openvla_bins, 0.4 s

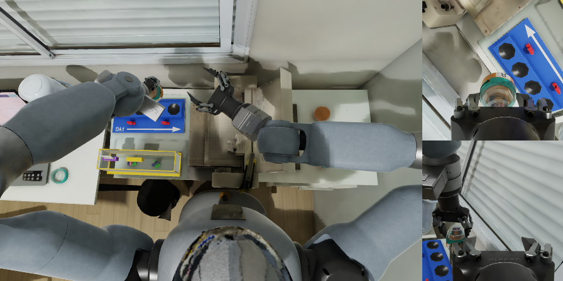R -42 -169 682, -67 -59 45, 55 -80 -23, 79. L -208 -169 836, -2 -22 97, -59 79 17, 64. Camera 1002, -5 -22 -97

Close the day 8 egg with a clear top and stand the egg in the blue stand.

155 126 101 124 128 124 198 116 128 136 125 125 143 55
